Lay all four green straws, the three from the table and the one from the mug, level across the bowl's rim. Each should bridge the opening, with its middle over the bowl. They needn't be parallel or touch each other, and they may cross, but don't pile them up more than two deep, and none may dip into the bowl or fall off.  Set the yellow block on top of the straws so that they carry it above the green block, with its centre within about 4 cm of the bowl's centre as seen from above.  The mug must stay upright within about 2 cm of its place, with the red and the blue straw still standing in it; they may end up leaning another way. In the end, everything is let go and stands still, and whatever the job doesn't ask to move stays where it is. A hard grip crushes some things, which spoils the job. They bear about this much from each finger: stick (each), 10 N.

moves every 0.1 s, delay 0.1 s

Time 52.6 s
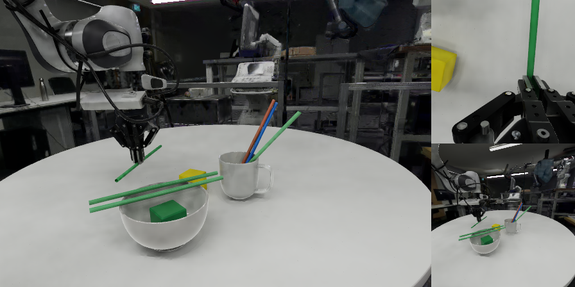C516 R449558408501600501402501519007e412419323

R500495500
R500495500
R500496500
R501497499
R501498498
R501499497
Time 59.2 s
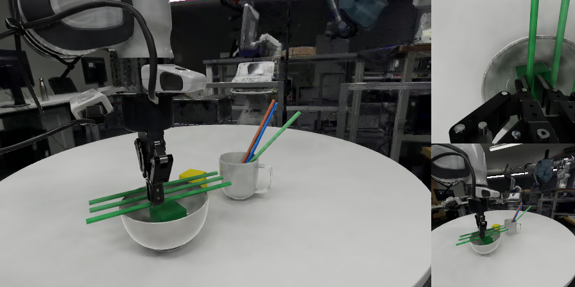C516 R474553349498600499453500588014e405409297

R534466523504515493500
R548464531504522490516
R555466535503526488516
R561469535502528487513
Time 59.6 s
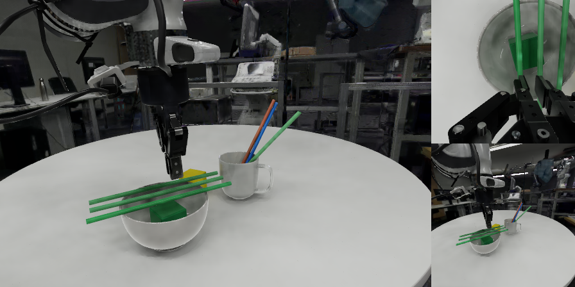C516 R484543356505600504466498594021e405409296

R564473536500529486500
R567476537499530486500
R569478537499530486500
R568480536498530487500
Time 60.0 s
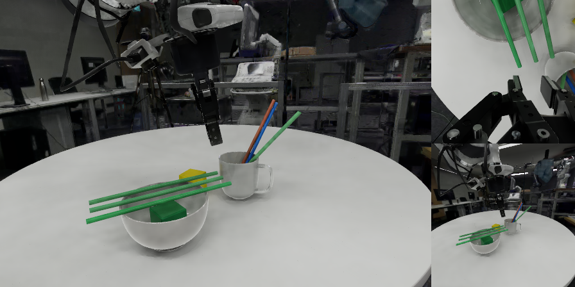C516 R502532366520598503494498600030e409410300

R568482534497530487500
R563485529496527487500
R560488526495525488500
R552493521495522489500
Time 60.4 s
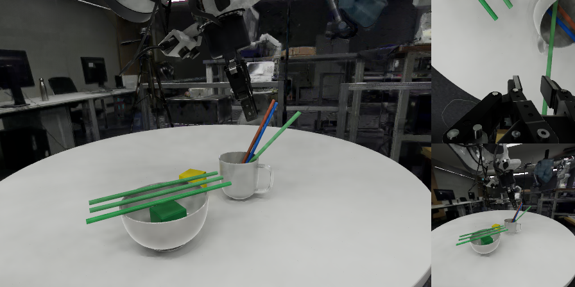C516 R520524375531595494522499598030e416414308

R546496517495520490500
R538501512496515492500
R531505509497510494500
R522507506497506495500
